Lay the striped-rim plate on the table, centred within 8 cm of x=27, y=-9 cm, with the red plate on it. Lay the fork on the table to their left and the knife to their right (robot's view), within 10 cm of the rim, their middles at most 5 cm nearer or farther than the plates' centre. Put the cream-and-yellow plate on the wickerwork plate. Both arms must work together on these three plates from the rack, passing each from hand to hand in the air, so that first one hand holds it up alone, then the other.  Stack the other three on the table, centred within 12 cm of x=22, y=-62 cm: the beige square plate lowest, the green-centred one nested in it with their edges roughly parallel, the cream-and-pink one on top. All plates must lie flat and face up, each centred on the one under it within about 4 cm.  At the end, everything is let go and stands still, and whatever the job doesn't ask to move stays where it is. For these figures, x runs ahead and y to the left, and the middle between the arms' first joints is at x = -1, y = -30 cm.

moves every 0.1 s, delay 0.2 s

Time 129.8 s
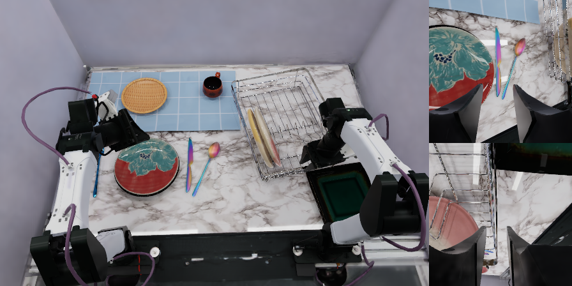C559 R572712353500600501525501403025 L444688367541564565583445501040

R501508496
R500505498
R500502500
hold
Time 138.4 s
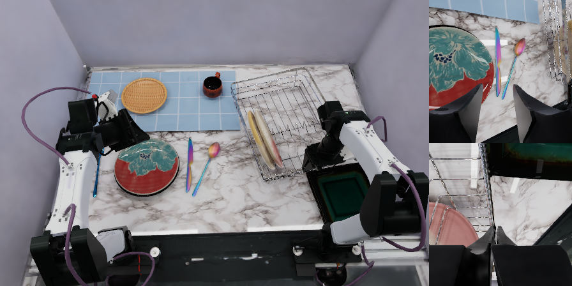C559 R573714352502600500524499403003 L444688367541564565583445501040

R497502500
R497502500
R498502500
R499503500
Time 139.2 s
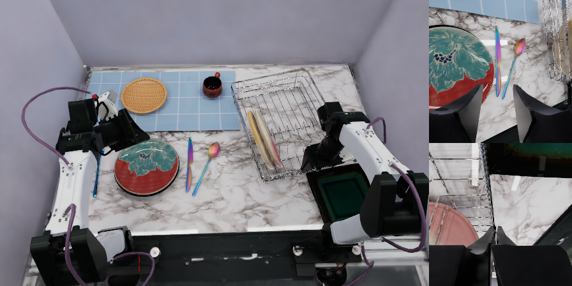C559 R572715351500600500523500403003 L444688367541564565583445501040

R505504488494499498498
R505504485493499498498
R506504482492499498498
R506504480491499498498
R506504479491499498498
R506504478490499498498
R506504478490499498498
R506504479490499498498
R506504479491499498498
R505504483493499498498
R505504487494499498498
R505504487494499498498
R505504491495499498498
R504504494497499499498
R504504497498500499498
R504503498
R503503500499500499498
R503503500
R503503500
R503503500
R503503500
R503503500
R503503500
R503503500
R503503500
R503503500
R503503500
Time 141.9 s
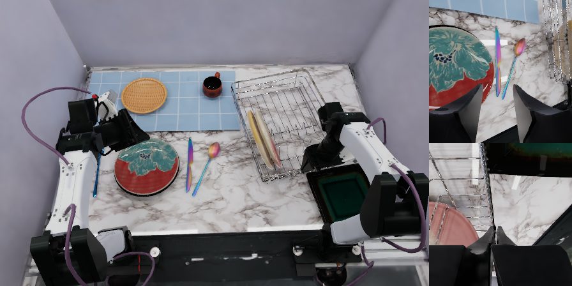C559 R572715351499600500523500403003 L444688367541564565583445501040

R503503500
R503503500
R503503500
R504503500
R505503500
R505503500
R506503501500500497498
R507503501500500497498
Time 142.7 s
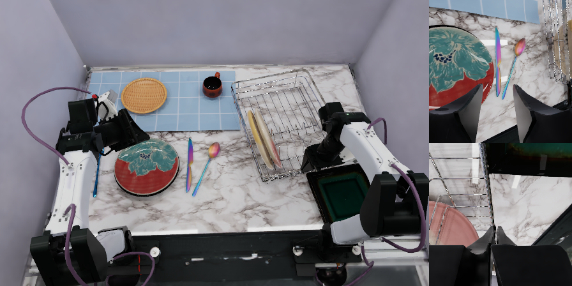C559 R572715351498600499523500403003 L444688367541564565583445501040

R507502501500500496498
R508502501500499496498
R509502502500499496498
R509502502501499496498
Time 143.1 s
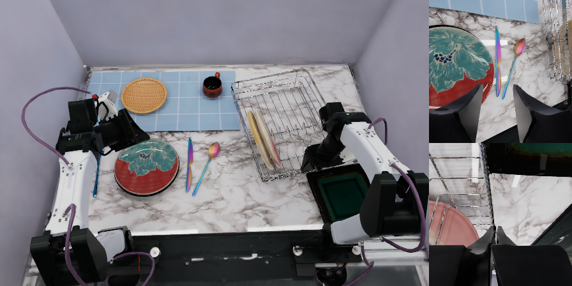C559 R572715351498600499523500403003 L444688367541564565583445501040

R509502502501499495498
R509502502501499495498
R508502501500500496498
R508502501500499496498
R507502501500500496498
R507502501500500497498
R507502501500500496498
R507502501500499496498
R507502501500499496498
R507502501500499496498
R507502501500500496498
R507502501500500496498
R507502501500500496498
R507502501500500496498
R507501500500499496498
R507501500500499496498
R508501498499499496498
R508501497499499495498
R508501496498499495498
R509500494497499495498
R509500494497499495498
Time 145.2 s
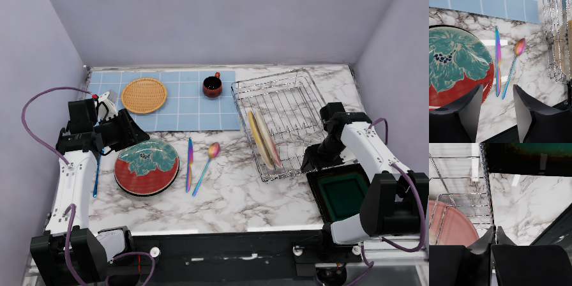C559 R572715351497600499523500403003 L444688367541564565583445501040

R509500493497499494498
R510500493497499494498
R510500493497499494498
R509500494497499495498
R509500495498499495498
R508499497499499495498
R507499499499499496498
R507499500500500496498
R507499501500500496498
R507499501500500496498
R507499501500500496498
R507499501500499496498
R507499501500499496498
R507499501500500496498
R507499501500500496498
R507499501500500496498
R507499501500500496498
R506499501500499496514
R506499501500499496500
R504498502500499496511
R500496508504499497500
R498493509504499498510
R497491510504499498510
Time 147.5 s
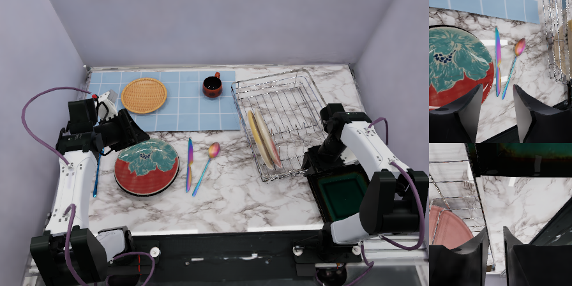C559 R573716350498600495522496403016 L444688367541564565583445501040

R496480511505499498510
R495469515507499499500
R494459515509496498500
R494456514511494497500
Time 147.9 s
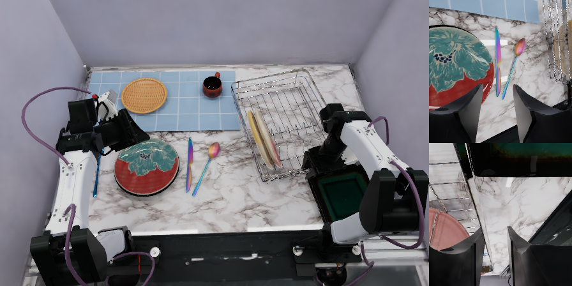C559 R573714349500600493522493403027 L444688367541564565583445501040

R492460511515488494500
R491463510518484493500
R490468510521480491500
R490471514523479491500
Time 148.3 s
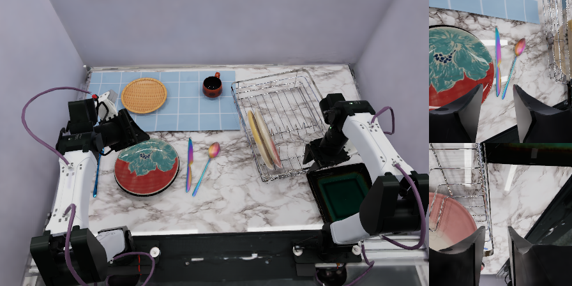C559 R572705349504600496527495404028 L444688367541564565583445501040

R489476516523478491500
R489478518524478491500
R488481521525478491500
R487483521525478491500
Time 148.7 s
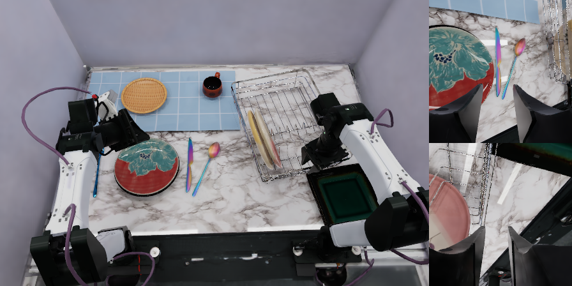C559 R570700347512599508545502411028 L444688367541564565583445501040

R487485521524478491500
R486485522524478491500
R485485523525478492496
R484484523525478492500
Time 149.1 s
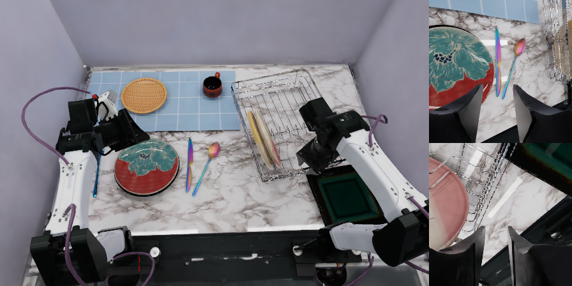C559 R568698347518596522561506421028 L444688367541564565583445501040

R483483523526478493500
R482482523526478493500
R481481523526478494500
R480480523526478494500
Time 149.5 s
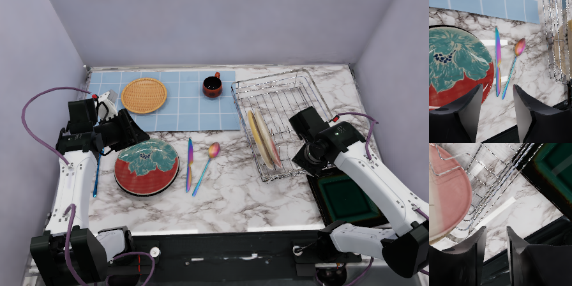C559 R565698347521590539579508440024 L444688367541564565583445501040

R479479523526478494500
R477479522526478494500
R476478521526478494500
R475477520526478495500
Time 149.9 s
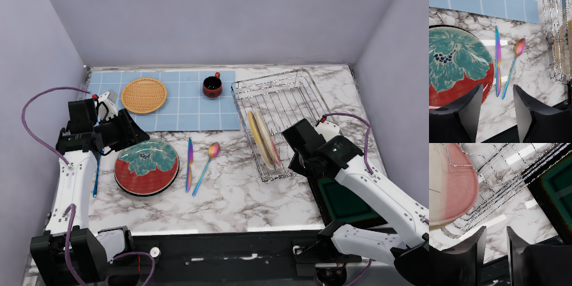C559 R563697348518581555591506460024 L444688367541564565583445501040

R475476519526478495500
R473475518526478496500
R472474517526478496500
R471474516526479496500
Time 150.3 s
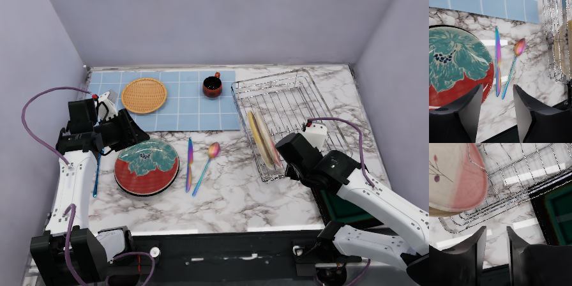C559 R559697348512571569598500483024 L444688367541564565583445501040

R470474514526479497500
R469473513525480497500
R469473512525480498500
R470472512523482500500
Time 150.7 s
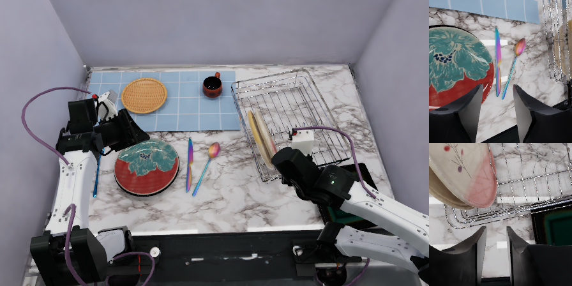C559 R555697348503560580599489505024 L444688367541564565583445501040

R473473511521486502500
R474471510519488504500
R474472508518489505500
R475473507517489505500
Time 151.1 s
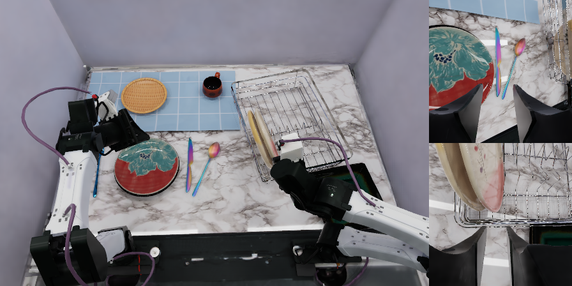C559 R551697348494552585596479520024 L444688367541564565583445501040

R477474506515491506500
R478473506514492507500
R479473506513493508500
R481474505511495509500
